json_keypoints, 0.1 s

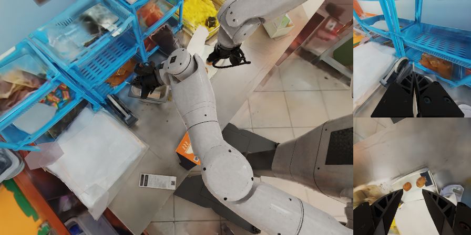R 403 -286 173, 3 -22 -97, 53 83 -17, 43. L 674 -29 178, 76 19 -62, 25 -97 0, 2. Camera 392 191 770, 11 -26 -96, -91 -41 1
{"right": {"points": [400.2, -259.2, 290.0, 386.8, -312.1, 178.5, 420.1, -259.4, 167.5]}, "left": {"points": [582.6, -51.7, 252.4, 676.3, -39.4, 177.6, 670.8, -17.7, 177.6]}}

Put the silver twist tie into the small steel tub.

{"right": {"points": [400.3, -259.2, 290.0, 386.7, -312.5, 178.6, 420.5, -258.9, 167.4]}, "left": {"points": [565.0, -87.5, 212.5, 656.5, -75.5, 135.1, 651.7, -56.1, 135.1]}}
